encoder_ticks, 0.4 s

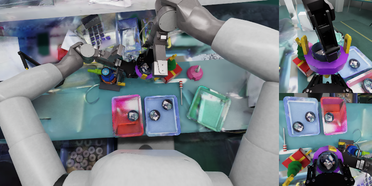R joints 120 9 -131 -68 40 -53 66, 420 -5 256, -20 21 -96, 0 98 22, 61. L joints -90 34 125 -70 -80 -26 -62, 425 18 176, -24 -90 -36, -97 26 0, 20. Camera 138 3 855, 27 4 -96, 1 -100 -4
3411,2150,562,1270,2505,1440,2797,61,1026,2437,3475,1251,1137,1757,1347,20

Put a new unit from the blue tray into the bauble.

3411,2150,560,1270,2503,1440,2794,70,1025,2437,3474,1250,1136,1756,1347,0
